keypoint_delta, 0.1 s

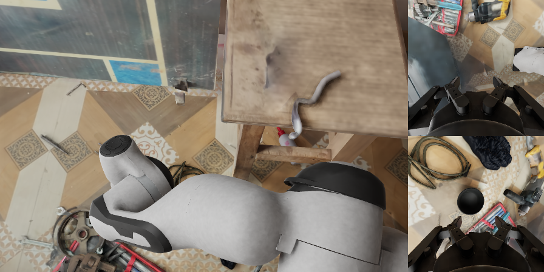R -164 934 143, 6 94 -33, 33 -33 -88, 85. L -129 731 -424, -4 100 -1, 96 3 -27, 85. Camera 1057, 0 92 40, 100 0 0

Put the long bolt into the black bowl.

R457535523515493554479530534
